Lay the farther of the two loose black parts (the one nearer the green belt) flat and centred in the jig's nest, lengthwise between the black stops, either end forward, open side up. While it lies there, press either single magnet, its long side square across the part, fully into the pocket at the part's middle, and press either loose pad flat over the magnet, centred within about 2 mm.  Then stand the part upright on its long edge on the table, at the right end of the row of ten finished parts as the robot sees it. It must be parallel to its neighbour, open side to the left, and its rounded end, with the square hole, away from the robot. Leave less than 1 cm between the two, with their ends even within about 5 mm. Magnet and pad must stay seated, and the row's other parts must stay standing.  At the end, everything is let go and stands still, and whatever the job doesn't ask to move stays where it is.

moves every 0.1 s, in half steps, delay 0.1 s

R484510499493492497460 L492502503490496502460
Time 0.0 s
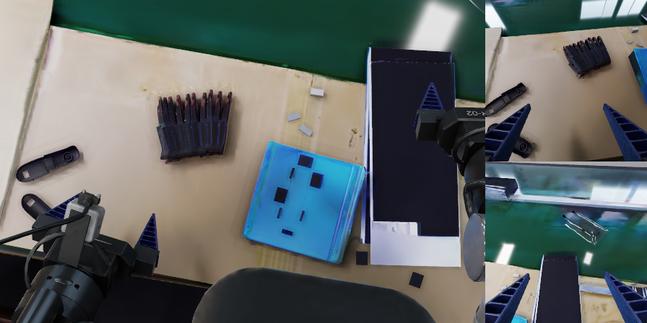C579 R574725322502558581600499499104e567721216 L457759288524560577595500470104e425693174

R469522495489486494460 L485504508478492503460
R442538493480474491460e547488517 L475500520466486503460
R423552490472466488460e562480533 L466500526454482505468e469584608
R411562490467460483461 L459496533448476506481e455596663
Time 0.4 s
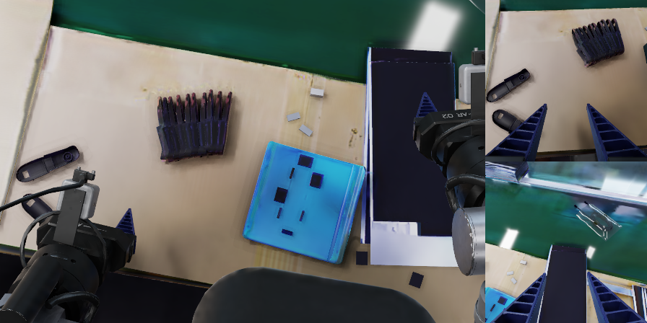C579 R567730321495565576600497509058e571720218 L454761288518573566597497476058e427700180

R399568488465456481478 L453498536442474507494
R395568488465452481493e517470578 L451502538446460503500e487562699
R397568488463454482500e514462587 L452502540452448502500e463518684
R405570487462456480500 L459506535464444502500
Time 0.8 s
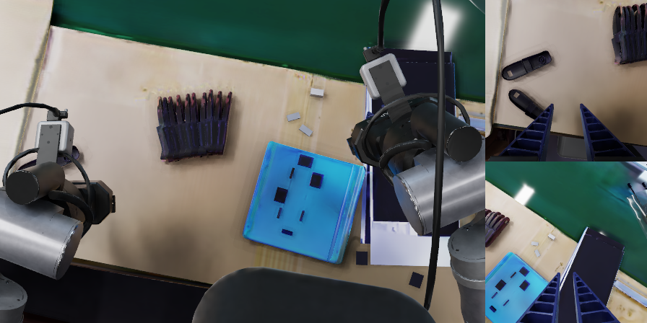C579 R544745318483585550588491546020e575714234 L444763293503596529600495506039e419716217

R400570485465454481500 L460510527472440502500
R421570488467458483500e466458580 L462512518480438503500
R444570491469464485500e471452573 L466512518486434502500
R481556497480474487500 L472512515490434502500e482476539
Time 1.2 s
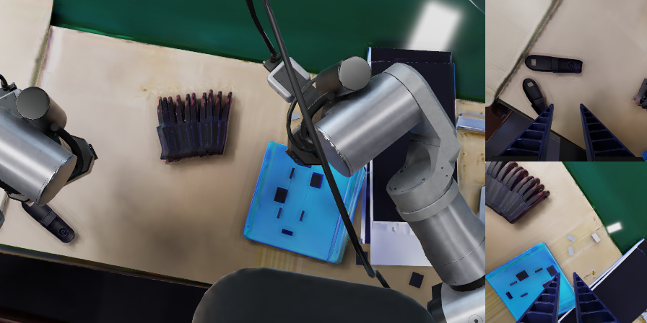C579 R526758315482595524570496571020e570707250 L437765298495599512588499547039e408710239

R493544497485484492500 L472510515492432503500e487480532
R502524500491494495500 L476510514496432503500
R500506500e517478518 L478510514499434504500
Re527476516 L478510514501432504500e500496512
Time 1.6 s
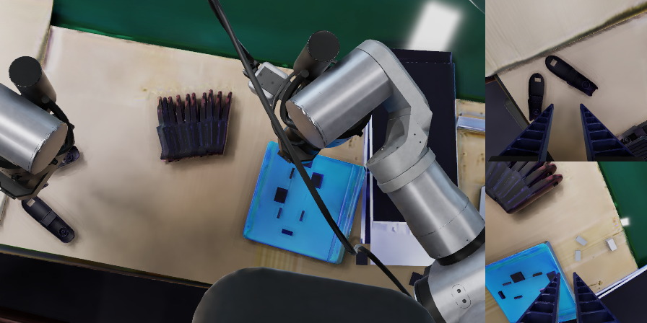C579 R523767314486598510560500580020e566702257 L431767300490599502553504584039e406707245

R507500503 L478510512503432506500
L482510511503434506500
L483510511503432506500e502498512
Re518484511 L482508511503440506500
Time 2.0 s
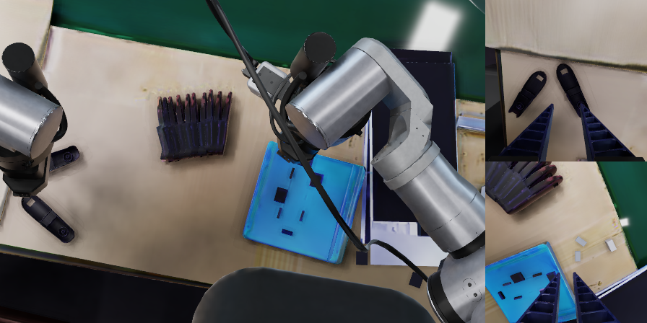C579 R523767315486598510560500580020e569699259 L426769303486599497497503600039e407707247

Re520480513 L483508509503448506500
R505500503 L489506508503460504500
L493504505502476502500e487486510
L496500503500488502500e485486506
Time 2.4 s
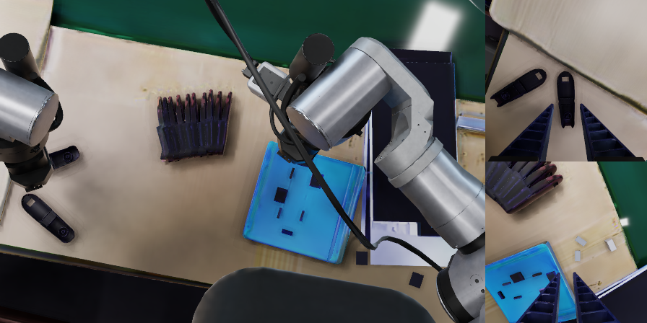C579 R523767315486599510560500580020e570698260 L423771305484599494465501594039e409707249

hold
hold
hold
hold
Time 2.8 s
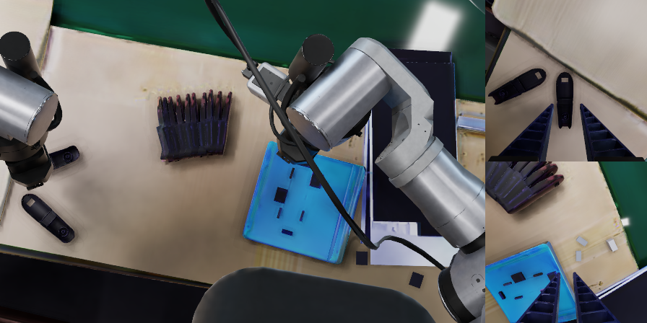C579 R523767314486599510560500580020e571697260 L423771305484598493461500592039e407706250

hold
R504510512 L499516496
R507520521 L497532492
R508536525 L496540490e483490493
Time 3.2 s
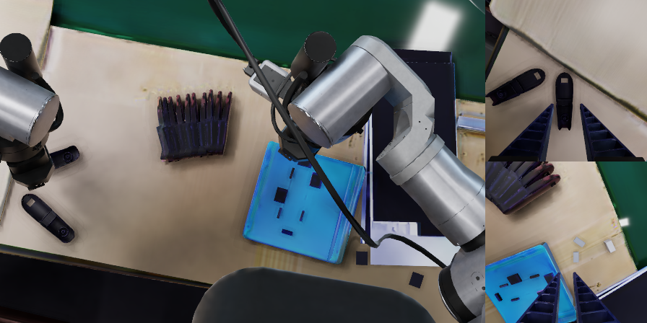C579 R524768316486598510560500580020e570697261 L423773305484598493460500592039e407706250

R508546527500498500500 L497538494e482486499
R506544513 L495528497
R502538502 L500518498
R500528498 L500508500
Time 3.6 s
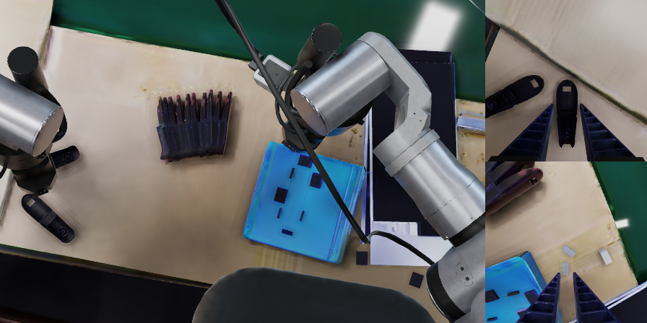C579 R525777320486598510559500580020e567697262 L422779304484598493460500592039e405704249

R502518498e503494504 Le483482505
R500512498e505492505 Le479478507
R502508502
R500504500
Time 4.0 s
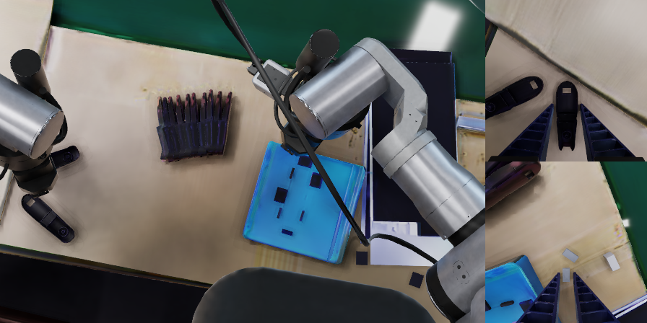C579 R525780320486598510559500581020e567696262 L422780304483598493460500592039e403702250

hold
R502502498500500500486 L498500500500502500477e486484504
R502502498500500500486 L498500500500502500477e486484504
R499504496500500500495 L500500500500500500489
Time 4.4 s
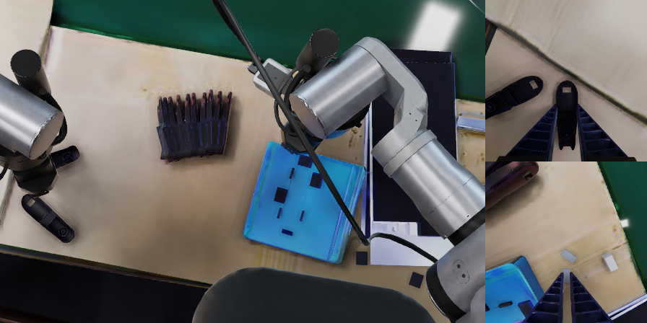C579 R525780321486598511559500580010e567696262 L422780304484598493461500592028e402701251

R499502496 L500500500500500500490
R499502496 L500500500500500500490
R499502496 L500500500500500500490
R499482496 L500480500
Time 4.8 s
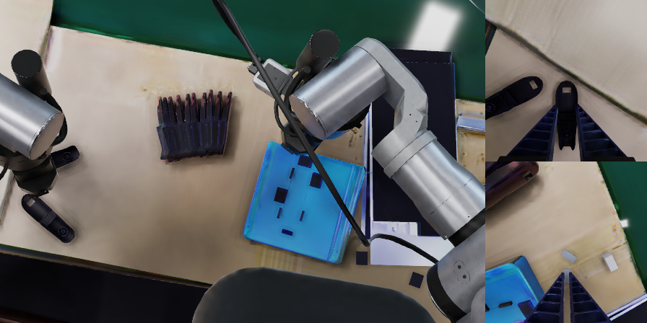C579 R525780321486598511559500580009e567696262 L422780304484598493461500592027e402701251

R499462496 L502462500500502500490
R513436504502496500500 L516438501502524500490
R525420504504494499500 L532424499502544500490e467450521
R562438496506488499500 L561446500504556501490e481458535
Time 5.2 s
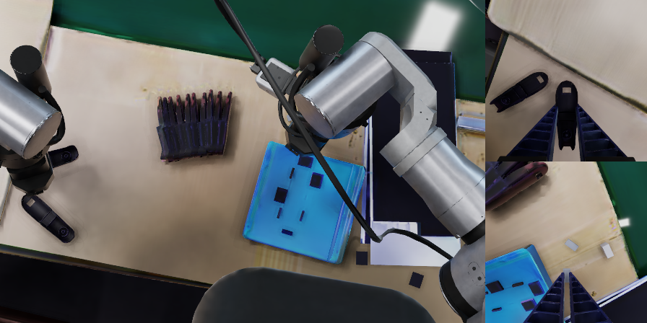C579 R527772318486599509558501581009e572695262 L424771303483598495471500596027e400698252

R589460486506482499500 L583474497505562503490
R614472478506482497500 L606490491502566502490
R616470477508478499500 L614496490502568502490
R622470477508478499500 L618500489502570502490e546498560
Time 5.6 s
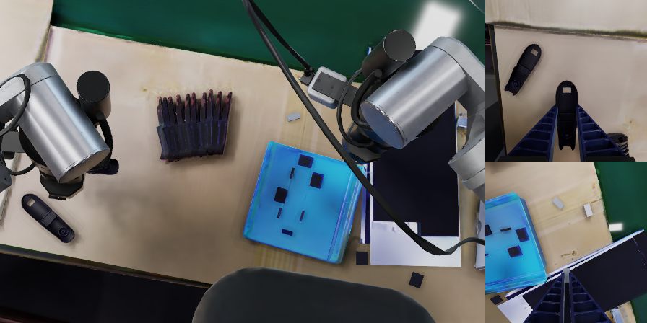C579 R547764314486598510547497588009e589692255 L442765303481598505517498599027e402694260

R620468477508480499500 L616500490503570504490e553490566
R608470481508482497500 L616498490503572504490
R597474485506484497500 L616498492502570502490
R567480489504488499500 L614498492503568504490
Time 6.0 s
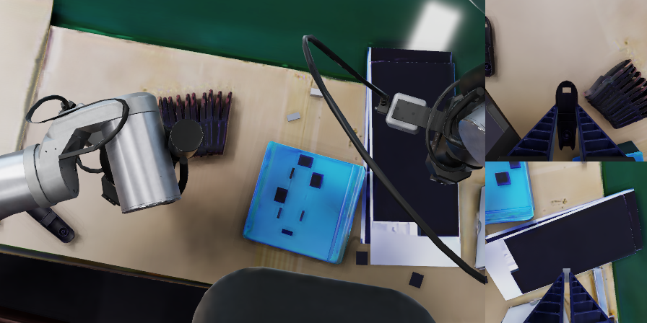C579 R571759309486598512532493594009e606686244 L467765301485598516564497577027e414695272

R548484496504494499500 L612500492503568504490e579488552
R518490501 L614500490503568504490e581480550
R507492505 L612500492503568504490
R499494506 L612504490503568504490
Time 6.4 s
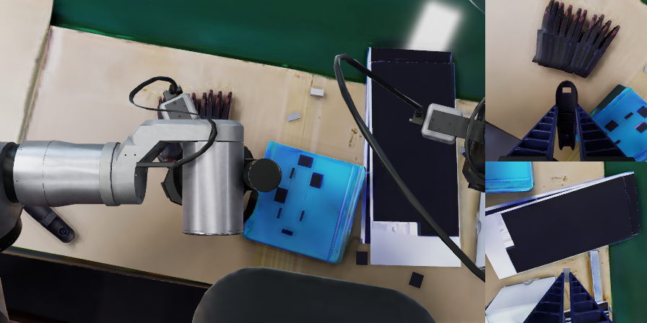C579 R580758307486598512529492596009e611682239 L492765299494597523594498535027e431694281

R499494506 L610506493503568504490
R499494506 L598512492503560504490
R499494504 L584516495502552502490
R501496504 L558516495500538502490
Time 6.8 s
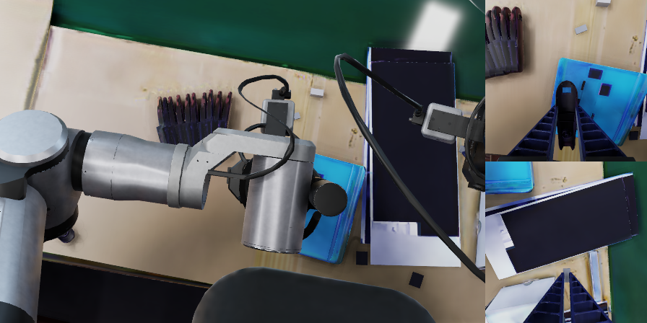C579 R580757307486598513528492596009e611682239 L514767297504597526599499487027e447692285

L538514498500524502490
L516510499500510502490
L502504500
hold
